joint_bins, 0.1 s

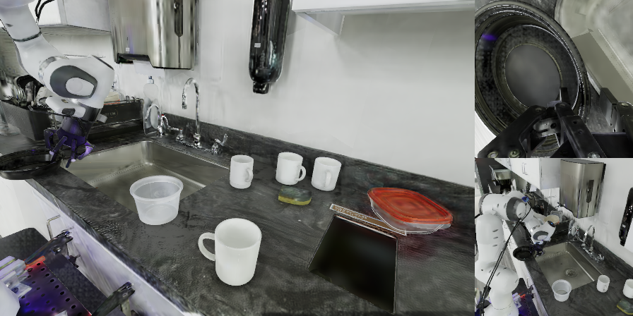R joints 35 9 5 -138 39 134 138, 307 358 173, -35 30 -89, 67 -58 -46, 34. Camera 24 -474 499, 79 49 -37, 55 -83 7

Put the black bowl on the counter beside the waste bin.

128 128 128 128 128 128 128 90
